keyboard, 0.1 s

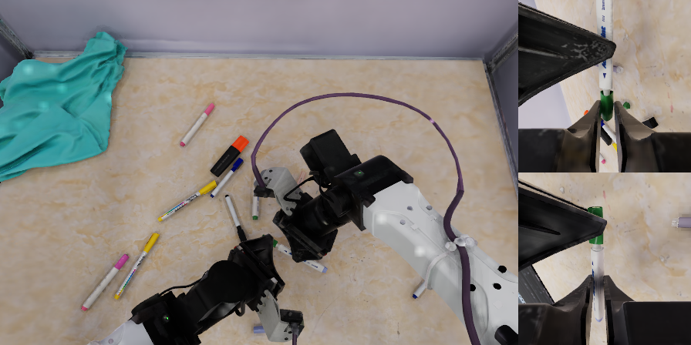R 64 661 103, -53 83 -18, 41 43 80, 12. L 12 664 113, 70 53 48, -26 81 -52, 11. Camera 747, 0 93 36, 100 1 0

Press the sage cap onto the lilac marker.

R> x12 L> d2 s1 e1 x11
